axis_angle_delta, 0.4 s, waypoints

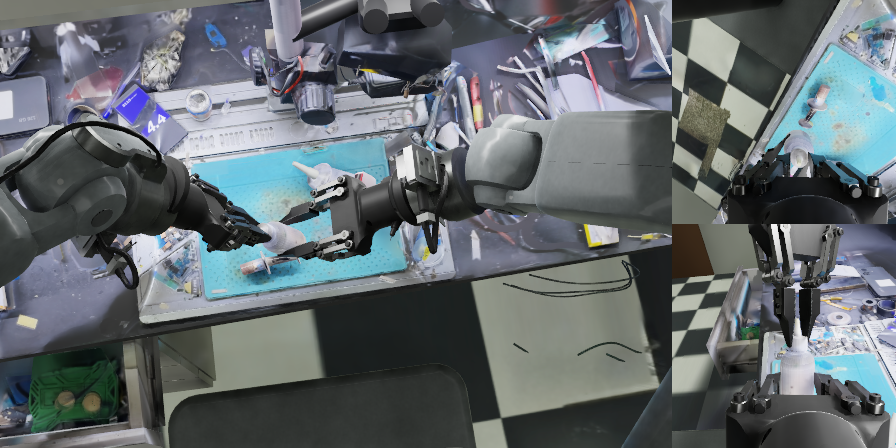R 389 4 103, -2 81 -59, 100 -2 -7, 37. L 392 31 141, -6 -52 -85, 82 46 -34, 22. Camera 115 -22 1209, 25 -3 -97, -13 -99 0

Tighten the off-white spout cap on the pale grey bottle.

right position: -0.3 0.2 0.0; rotation: 0.55 0.28 0.79 0.5; gripper: 0.0
left position: -0.3 0.2 0.1; rotation: -0.05 -0.50 -0.86 46.5; gripper: 1.1
